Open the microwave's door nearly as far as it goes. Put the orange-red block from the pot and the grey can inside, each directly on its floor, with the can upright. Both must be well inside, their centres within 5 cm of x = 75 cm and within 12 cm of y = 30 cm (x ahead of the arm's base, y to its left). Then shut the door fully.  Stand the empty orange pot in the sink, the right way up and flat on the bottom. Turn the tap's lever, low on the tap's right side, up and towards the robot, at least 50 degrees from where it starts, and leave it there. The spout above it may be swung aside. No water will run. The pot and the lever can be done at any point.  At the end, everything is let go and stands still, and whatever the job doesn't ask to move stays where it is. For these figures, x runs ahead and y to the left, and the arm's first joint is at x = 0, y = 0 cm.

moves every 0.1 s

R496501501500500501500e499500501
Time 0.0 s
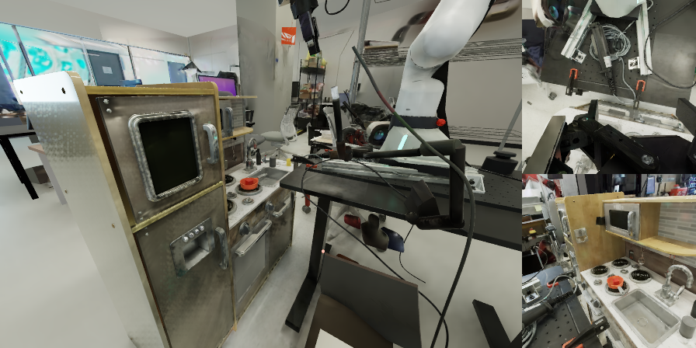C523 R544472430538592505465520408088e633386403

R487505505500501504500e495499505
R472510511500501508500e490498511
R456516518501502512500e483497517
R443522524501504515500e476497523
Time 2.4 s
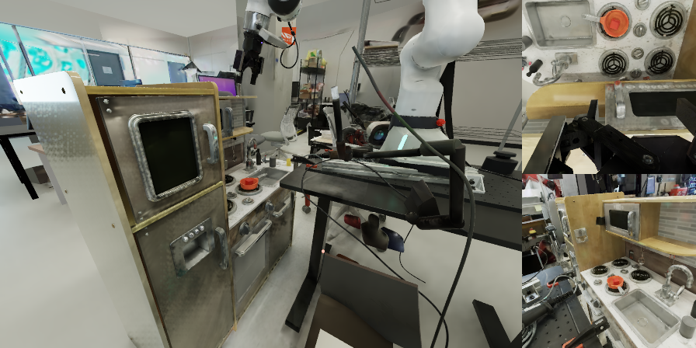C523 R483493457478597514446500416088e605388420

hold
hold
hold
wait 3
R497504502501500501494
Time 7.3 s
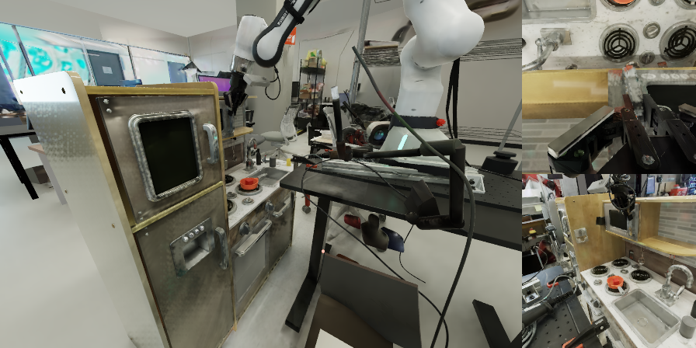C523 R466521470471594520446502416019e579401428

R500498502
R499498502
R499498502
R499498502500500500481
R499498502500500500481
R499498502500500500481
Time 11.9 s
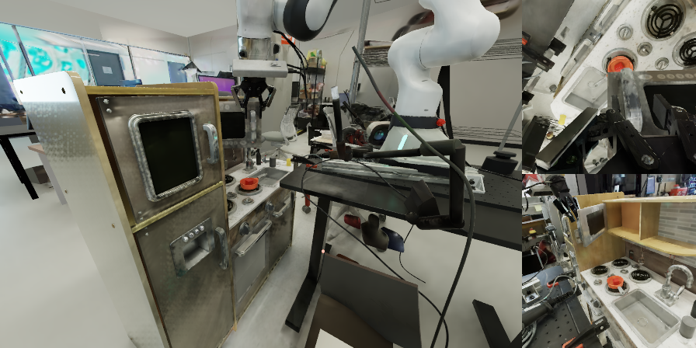C523 R491517417496593536401501488044e594392408

R510439518496486498500
R515439536493476497500
R520451553491468496500
R525464562490464496500
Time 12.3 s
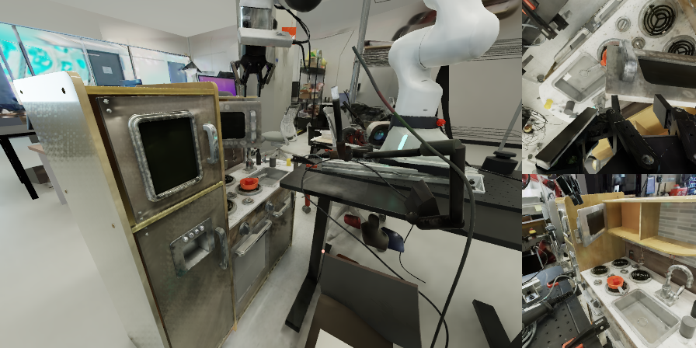C523 R491500426492595529406502467044e604388414

R525484556491462498500
R522498547493460499500
R520516535496459501500
R517527527498459502500
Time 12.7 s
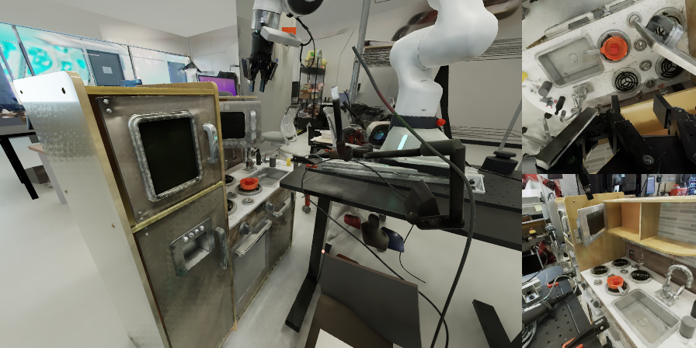C523 R494498443484597519424500435044e612386419

R515534523499459503500
R514536522500459503500
R512537523501459503500
R510536523501461503500
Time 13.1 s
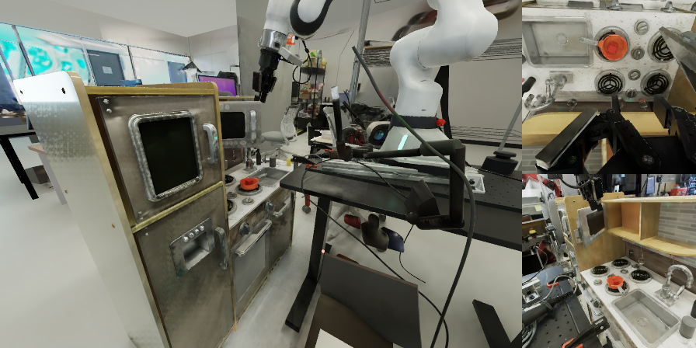C523 R497507449477597510451498413044e611387421

R508527517502471503500
R506525515502473503500
R505519510502478502500
R505520511502476502500
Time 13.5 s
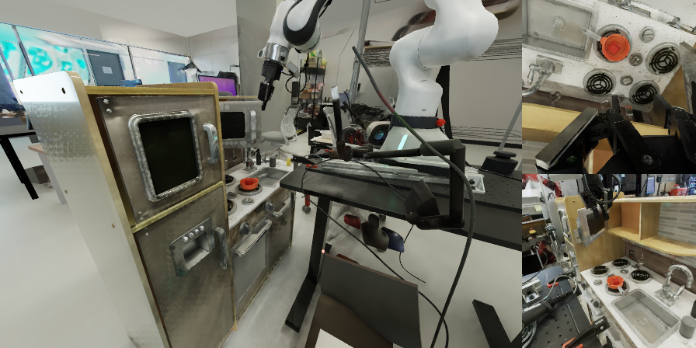C523 R498516455472596502479496402044e606388421

R505517512502480502500
R505520516502477503500
R503517516503480503500
R503521521503476503500
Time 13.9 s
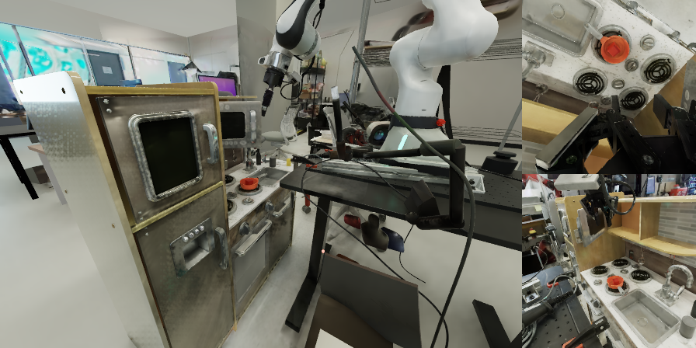C523 R500521458470595496499496400044e601389420

R502517518503480502500
R502524521503475503500
R502530522502469503500
R498541520500467505500
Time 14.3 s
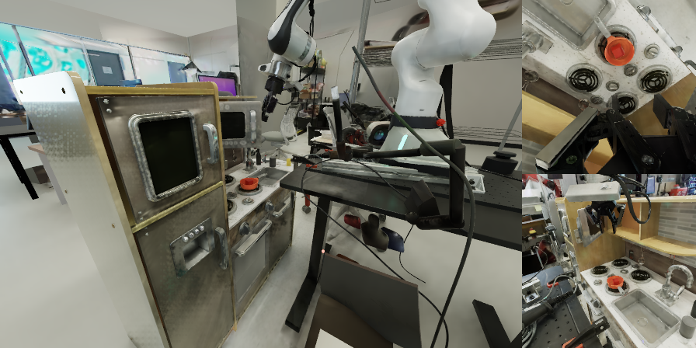C523 R501528462468594491523498403044e594392421

R496539518500473505500
R492551516499472508500
R485564506496475512500
R478578499493476515500
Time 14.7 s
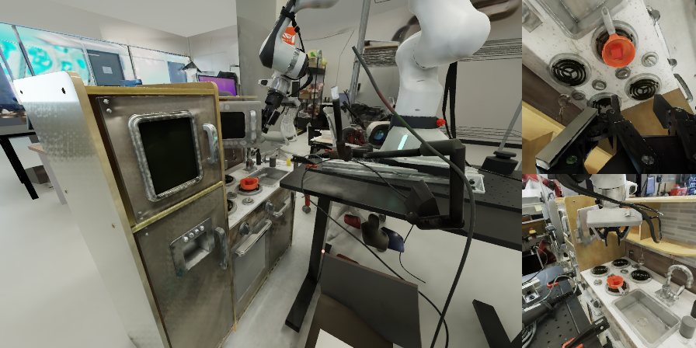C523 R499542464463590478547498412044e581400426

R474588494492481517500
R471593492491485518500
R471589491492489517500
R472584492492491516500
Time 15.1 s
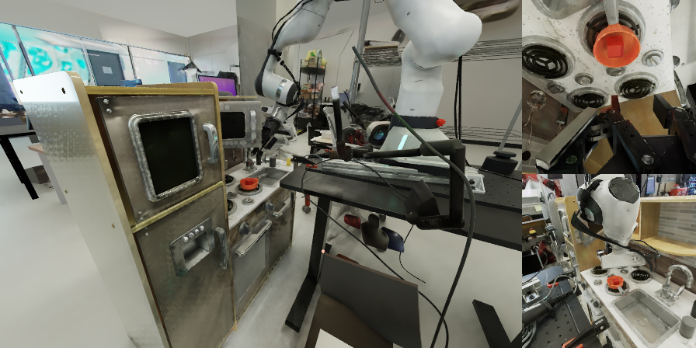C523 R492567459453580462559497420044e565417437

R476571495495494512500
R479559498496496510500
R484541501498498507500
R488527502500498505500
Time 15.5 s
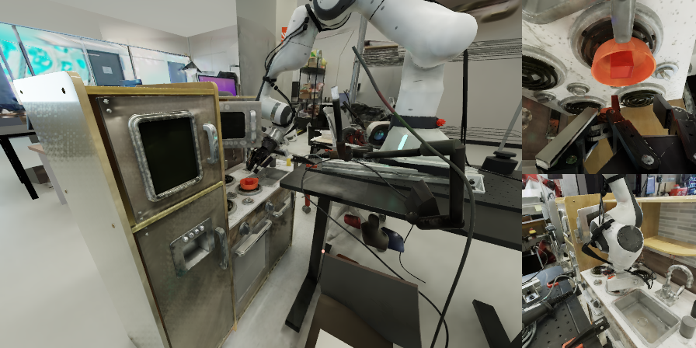C523 R487585456447573456562498422044e557433444

R493514505501499503500
R496505505
R499500505
R502499505
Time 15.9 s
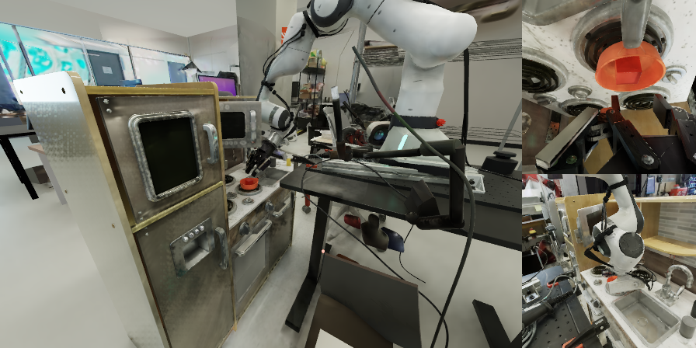C523 R485587456447572456562498422044e556437445

R503499505
R504499504
R503499503
R503499501
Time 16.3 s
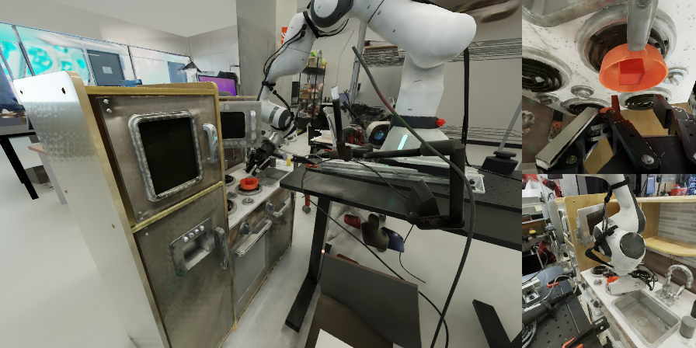C523 R485587457446572456563500422044e556437446

R502500499
R502500498
R502500498
R503500499
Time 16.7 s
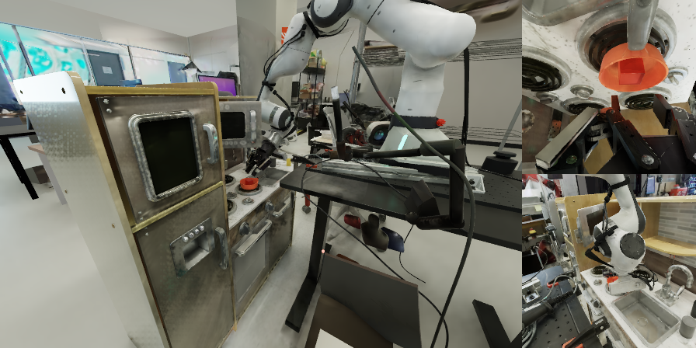C523 R485587457446572456563500422044e557437446

R503500500
R503500500
R502499500e498499495
hold
hold
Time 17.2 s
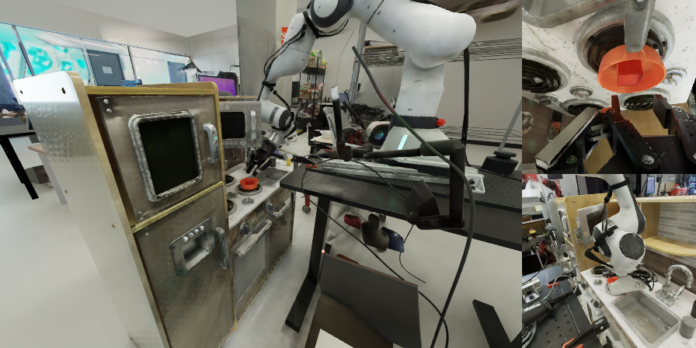C523 R486587457446572456563500422044e556437446

hold
hold
hold
R500498500
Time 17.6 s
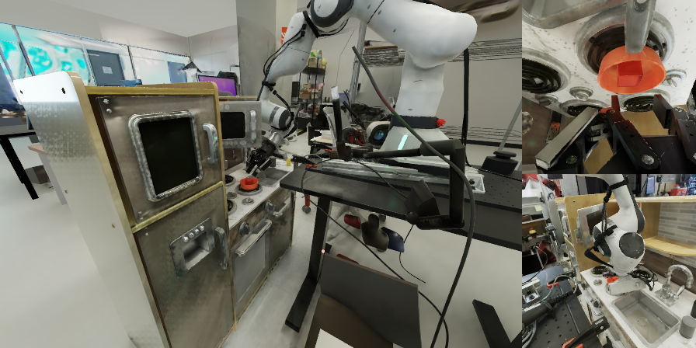C523 R486587457447573457563500423044e556436445

R500498500
hold
hold
hold
hold
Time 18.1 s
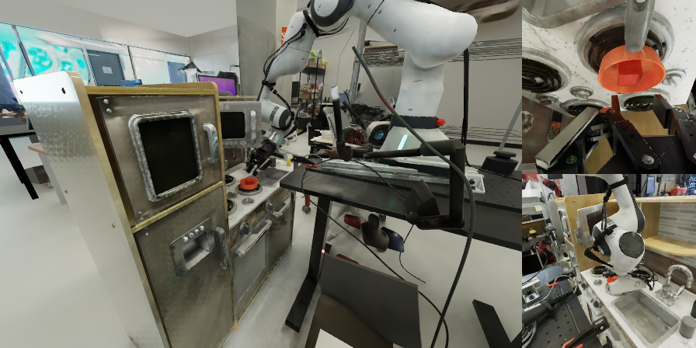C523 R486587457446572457563500422044e556436445

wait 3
R499503500
R498506500
R497512499
R496518499
R495525499
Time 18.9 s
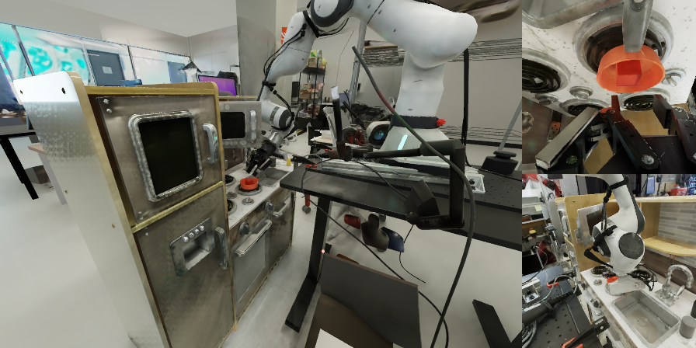C523 R486587457446572456563500422044e556437445

R494530499
R491532499501500500500
R489532499e487531496
R489528500e488528494
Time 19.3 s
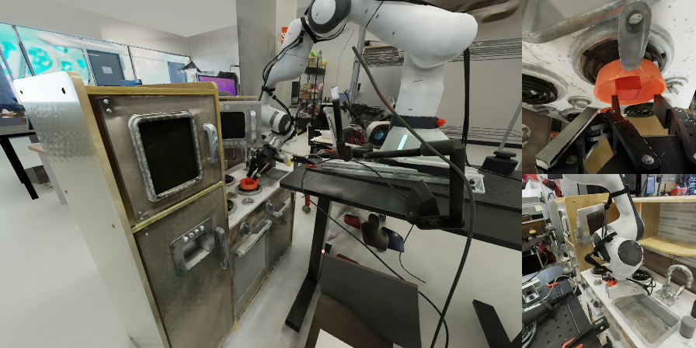C523 R486593456446572456561498421045e554441445

R490524501
R492519502
R495519502
R497518502
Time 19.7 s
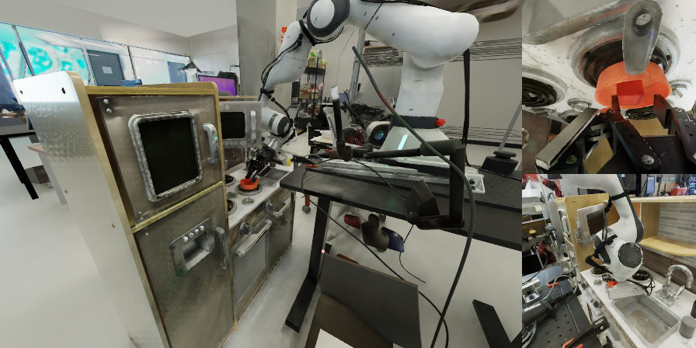C523 R485595455446572456562498421045e553443444

R496516503
R496512503
R497508503
R498504502501500501460
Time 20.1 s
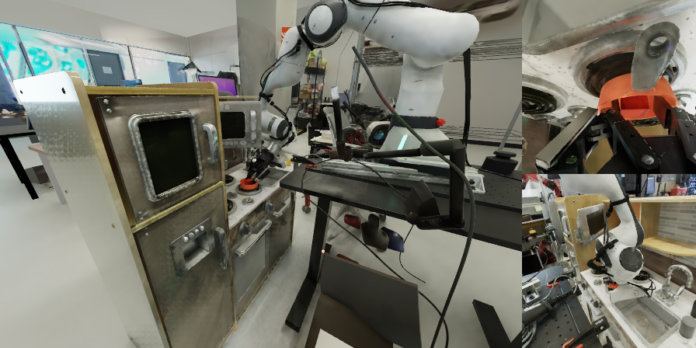C523 R484598456446572457562500422043e552447444

R499500501501500500460
R500498500500501500460
R501497500500501500469
R501497500500501500471
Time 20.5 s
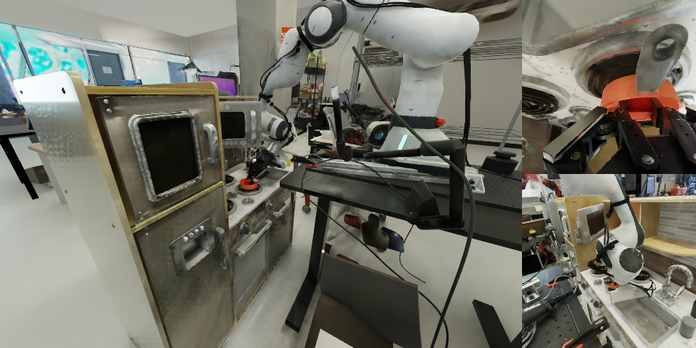C523 R483599456446572457562500422030e552447444

R502498500500500500471
R502498499500500500471
R502498499
R502498499
R502498499
R502498499
R502490499
R502482499
R500459501500503500490
R500438503500505501490
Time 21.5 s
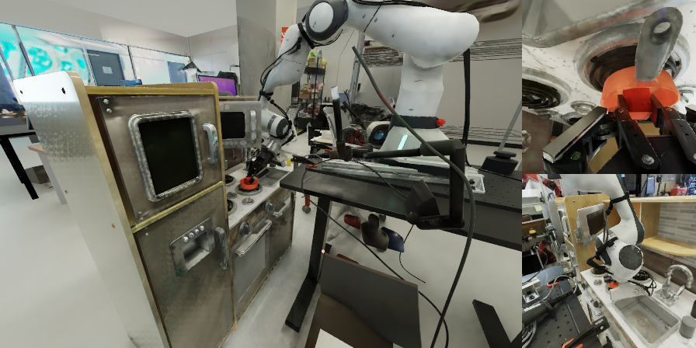C523 R483595457445572458562501421030e553443443

R497418509498515502490
R495404515496525504490e532422481
R489398513495532505490e537421474
R485398507495535506490
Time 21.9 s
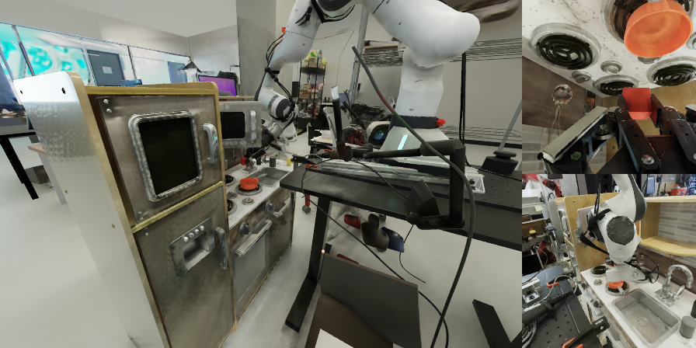C523 R478570464432568472541504409030e560425439

R475406493495533506490
R466413482495531505490
R464428476495526504490
R465441476495522504490e513477460
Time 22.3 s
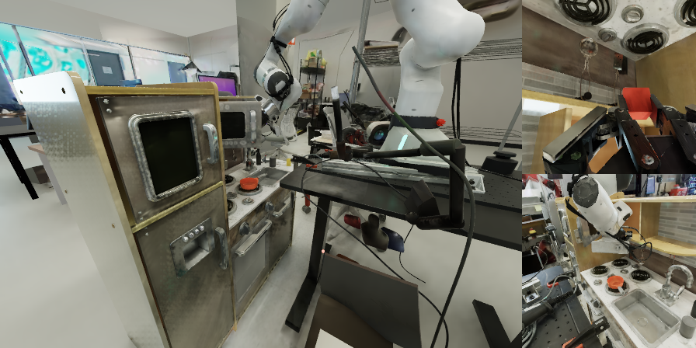C523 R467545460422563494510503401030e568411429

R474459483496516503490e506487467
R480473492497512502490
R487486500498507501490
R490493506499505501490
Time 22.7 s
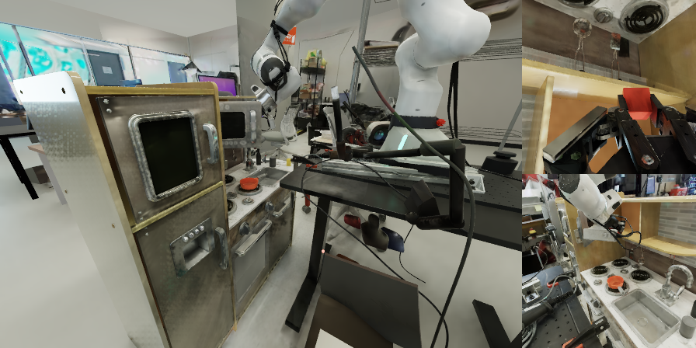C523 R463537455421561501500501400030e570407421

R492496509499503501490
R493497508
R492497506
R492497504
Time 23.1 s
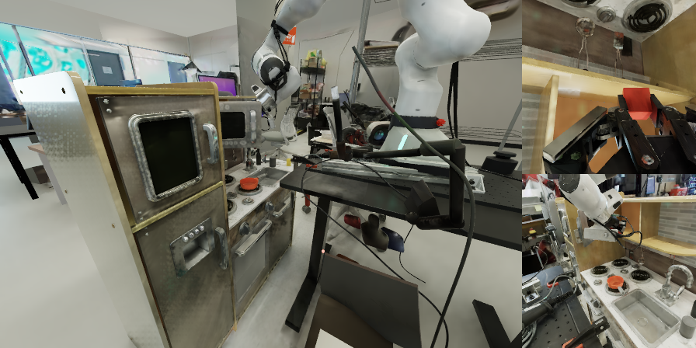C523 R463536456420560502498501400030e570407421

R493498503
R495500502
R497502501
R498504500
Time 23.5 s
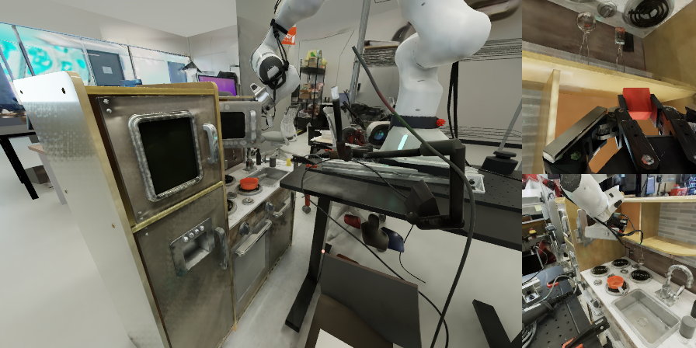C523 R461535457420560502497500400030e570407421

R499504500
R500503500
hold
hold
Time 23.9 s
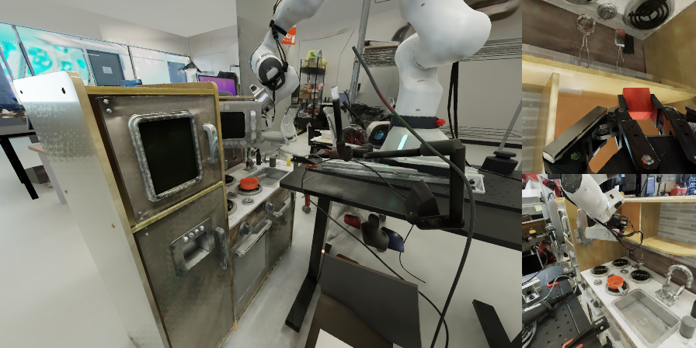C523 R461536457420560502497501400030e569408421

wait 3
R493501498
R486503496500501501490
R471507492500503502490
R458513489500504503490e472529476
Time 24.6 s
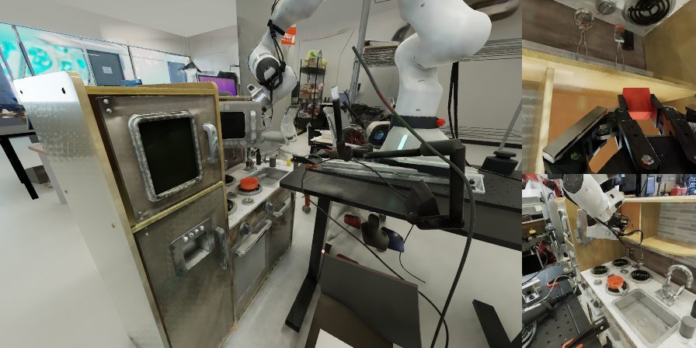C523 R457536456419559503497500400030e567410420

R451515490500505503490e467536471
R448517492500506502490
R451515496500506501490
R456513503501507501490
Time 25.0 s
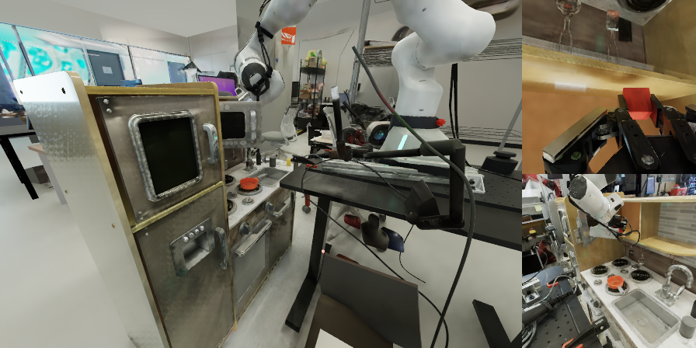C523 R444538451419558506493500400030e560418413

R464512509501506501490e477535485
R471512511501505501490e481532486
R480512508500504500490
R486512505
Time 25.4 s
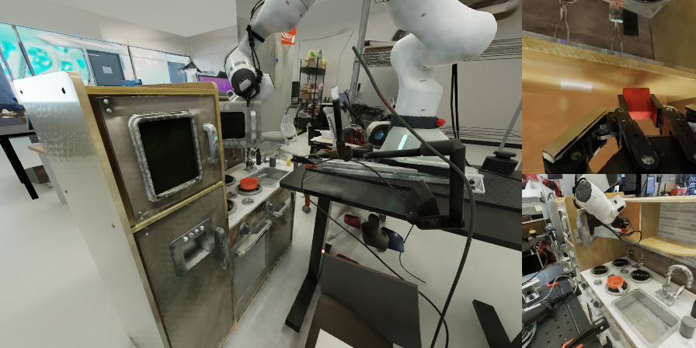C523 R436541452419557509489500401030e555426409

R492509505
R495505506
R497503507
R498502506
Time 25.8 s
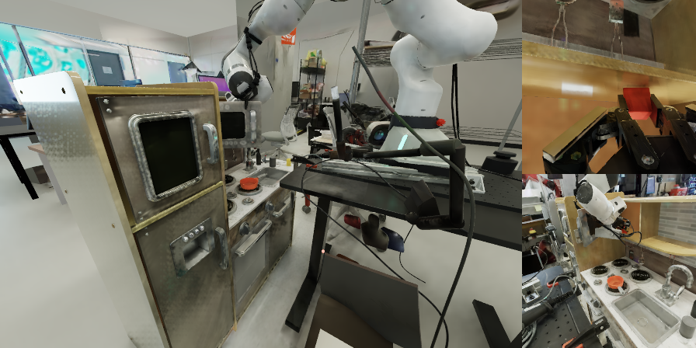C523 R434542453419558509489500401030e554428408

R499502505500501500520
R500502504500501500520
R500502504500501500520
R500502503500501501513
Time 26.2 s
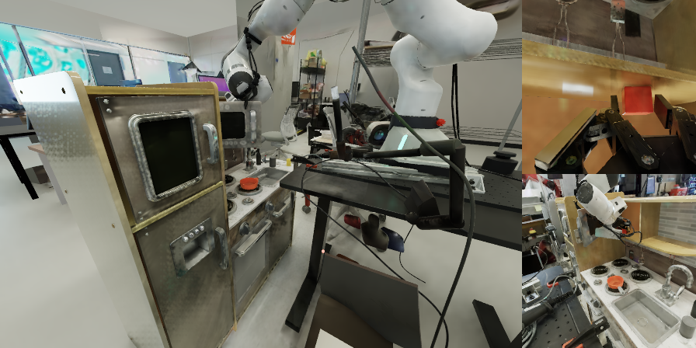C523 R434542453419558510488501401048e554428408

R500502503
R499501502
hold
hold
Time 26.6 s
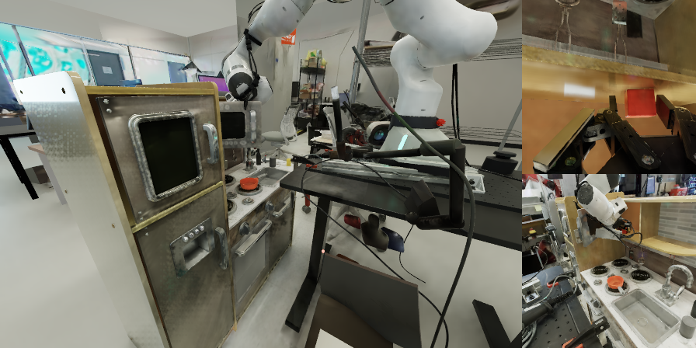C523 R434543454419558511487500401050e553429409

hold
hold
hold
hold
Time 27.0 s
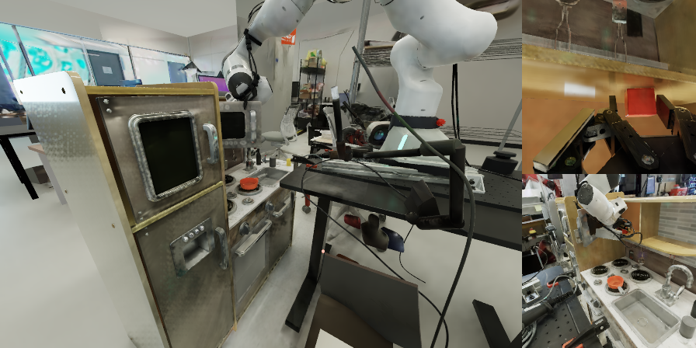C523 R434543454419557511487500401050e553429409

R506495499
R513491498
R525483496e516475488
R537475494e524464485
